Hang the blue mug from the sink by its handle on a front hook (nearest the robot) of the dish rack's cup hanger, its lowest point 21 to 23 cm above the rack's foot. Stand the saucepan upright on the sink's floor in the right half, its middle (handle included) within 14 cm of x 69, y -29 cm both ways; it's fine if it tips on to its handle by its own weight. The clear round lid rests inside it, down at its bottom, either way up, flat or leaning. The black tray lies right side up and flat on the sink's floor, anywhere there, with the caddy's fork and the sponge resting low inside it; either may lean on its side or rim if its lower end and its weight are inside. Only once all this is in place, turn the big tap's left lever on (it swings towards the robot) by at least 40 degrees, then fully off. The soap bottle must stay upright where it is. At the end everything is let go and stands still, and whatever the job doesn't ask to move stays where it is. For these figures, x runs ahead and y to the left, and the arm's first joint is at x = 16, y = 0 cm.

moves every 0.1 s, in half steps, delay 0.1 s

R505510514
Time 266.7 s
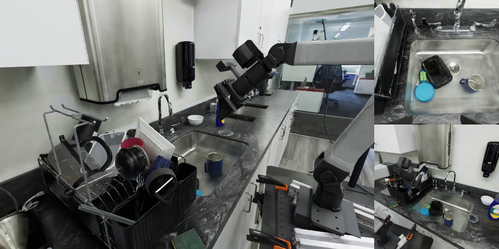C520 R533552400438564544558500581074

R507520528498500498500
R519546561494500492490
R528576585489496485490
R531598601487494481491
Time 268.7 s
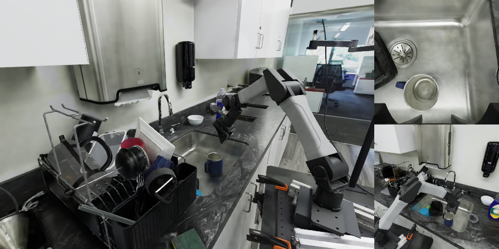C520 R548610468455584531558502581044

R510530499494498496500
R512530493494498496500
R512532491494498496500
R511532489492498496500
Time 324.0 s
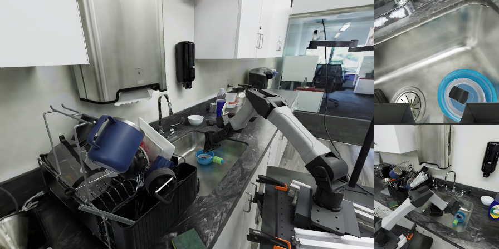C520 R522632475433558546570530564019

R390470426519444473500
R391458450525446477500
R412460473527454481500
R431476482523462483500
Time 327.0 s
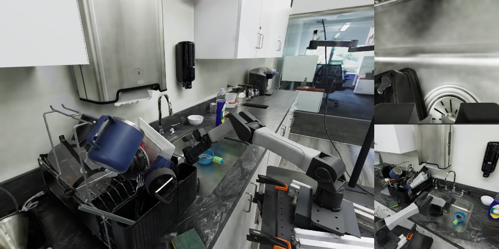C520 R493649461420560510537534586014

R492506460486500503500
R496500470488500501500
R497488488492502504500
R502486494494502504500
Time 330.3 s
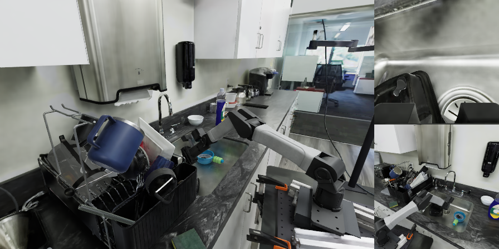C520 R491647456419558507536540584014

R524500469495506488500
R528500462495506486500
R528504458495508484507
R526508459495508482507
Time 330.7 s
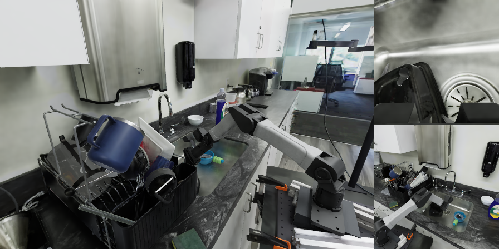C520 R496646451423563507541541582016

R524512457495508480514
R526516455495508480510
R519518451493508480515
R511520449493508480508
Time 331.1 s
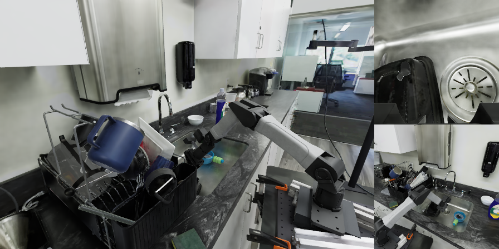C520 R501647445430571508548538579035

R504518456495506484509
R500514460495504488500
R496512466496502494500
R494512468494500496500
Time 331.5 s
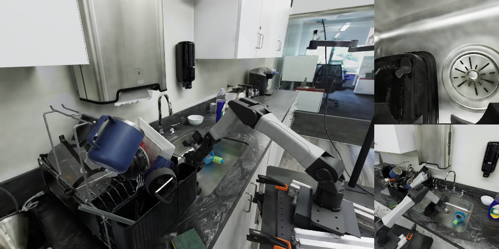C520 R503648441436576511554535576043

R492512470494498498500
R490512470494496500500
R490512470494496500500
R490512470494496500500
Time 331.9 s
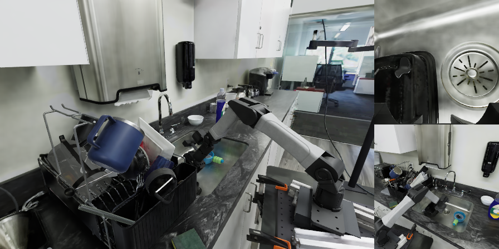C520 R503648441437576512556535576043

R491512472494494500500
R491512472494494500500
R493510472494494500500
R493510474494494500500
R493510474494494500500
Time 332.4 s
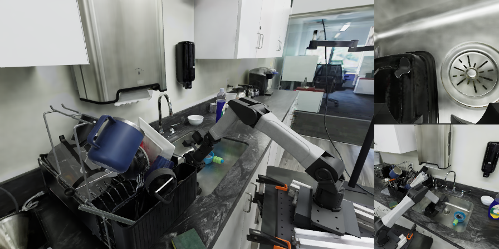C520 R503648441437577512556534576043

R493510476494494500500
R493510476494494500500
R493510476494494500500
R493510476494494500500
R493510474494494500500
R493510476494494500500
R493510476494494500500
R493510476494494500500
R491508472484494507500
R486508471475494515500
R482504467461494524500
R476502463448494535500
R472504461440494541500
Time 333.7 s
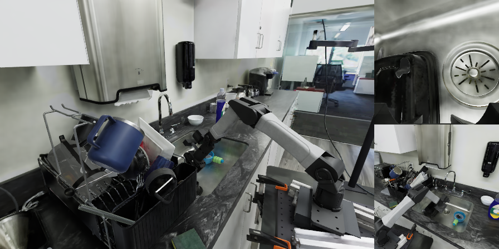C520 R502646441434575508554541573043

R476508455436494541500
R473502449436494541500
R471492445436492541500
R469488444436492541500
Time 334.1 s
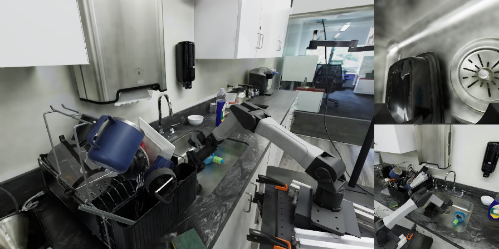C520 R500645440421561493546566560043

R471490441436490541500
R477492439440490537500
R483496439443492529500
R489494444451494519500
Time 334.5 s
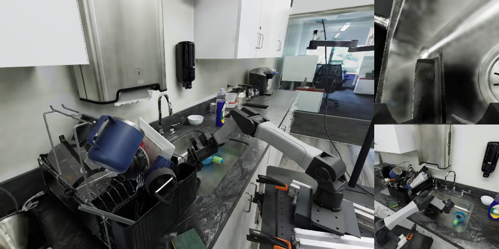C520 R495637435409536477524588541044

R493488450456498508500
R498484458462502502500
R498478468468506498500
R489468475474508497494
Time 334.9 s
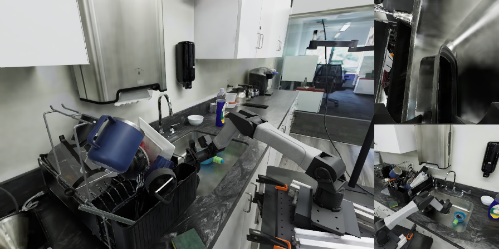C520 R492630426408518466511597523045

R481460483480510499494
R475458487482512499495
R475460489480514497500
R474456495480516497500
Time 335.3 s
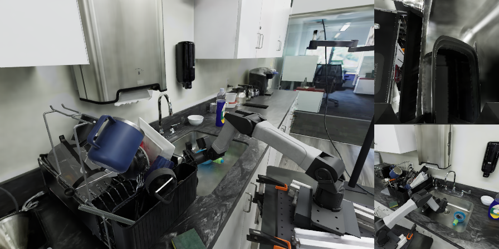C520 R488625416408511461505599515039

R470450502482518499500
R464450510486520499500
R461454516490520499500
R457464520496520498500
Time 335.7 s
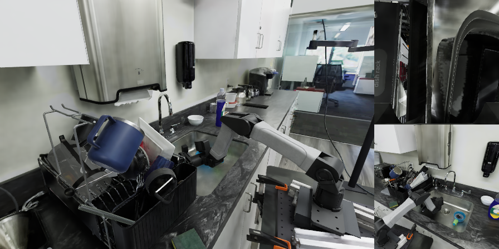C520 R483621406409507459505600506038

R453472524502520500500
R451478527508520502500
R449478529512522503500
R454478536514522503500
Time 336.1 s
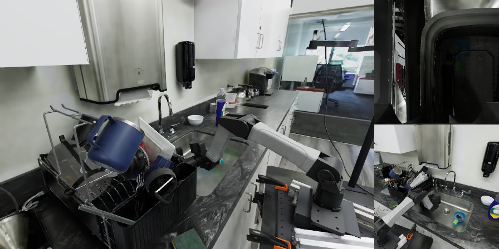C520 R477620400410508458508600501038

R458476544514522505500
R469472556514520507500
R475470557515518509500
R477470555515518509500
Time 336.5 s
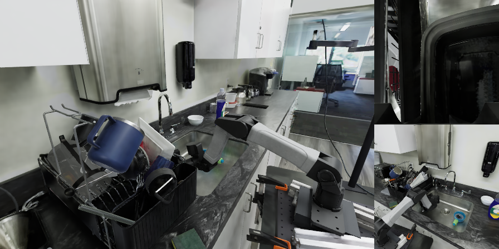C520 R474621397409510460511599501038

R477470555515516509500
R479470555515516509500
R479470555515516509500
R484474547512514507500
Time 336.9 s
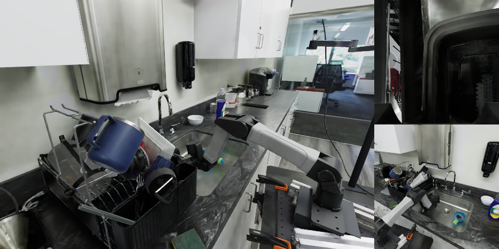C520 R473620399408510462510599502038

R492480538508510506500
R497486526506506504500
R503494518504504502500
R505498514
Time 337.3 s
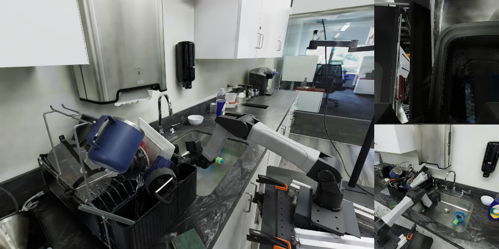C520 R470617402407509466508600506038

R504502508
R504502502
hold
hold
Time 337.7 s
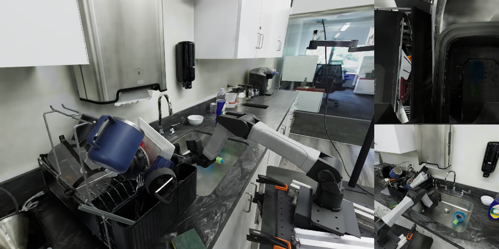C520 R470617404406510467508599507038

R502500498498500500461
R502500498500500500461
R502500498498500500478
R499498482494494498489
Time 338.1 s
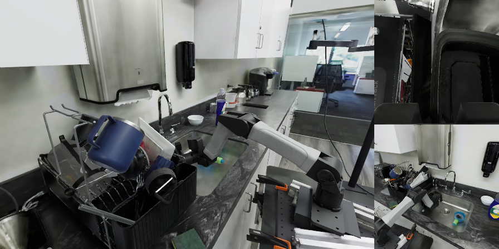C520 R471618407405510471507599509011

R497502476494492498489
R497502478496494498489
R497502480496494498490
R499502480496494498490
R499502482496494498490
R499502482496494498490
R499502484496494498490
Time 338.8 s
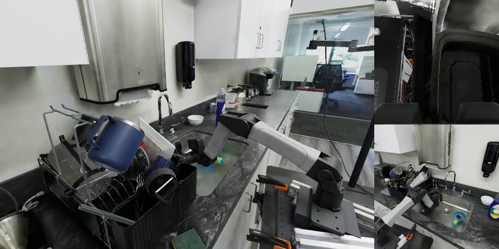C520 R471617407405509470507599509011

R499502486496496500490
R501502488
R501502488
R501506488
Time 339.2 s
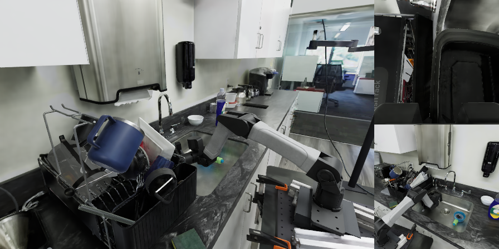C520 R471617406405509470507599508011

R501506490
R501506490
R504508494
R504508494
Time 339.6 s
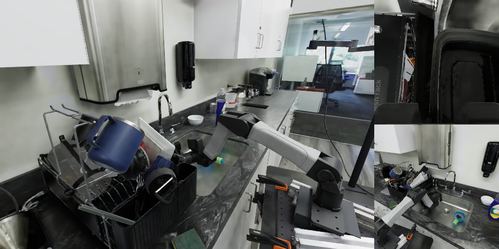C520 R471616406405508469506599508011

R502510496
R502510496
R502510496
R502510496
R502508496
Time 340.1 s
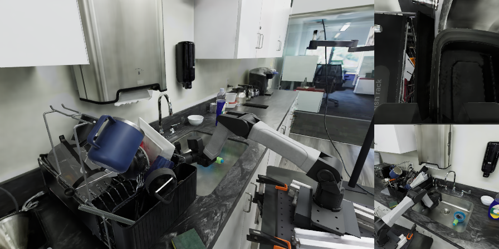C520 R471616405405508469506600508012

R502510498
R502510498
R502510498
R502510498
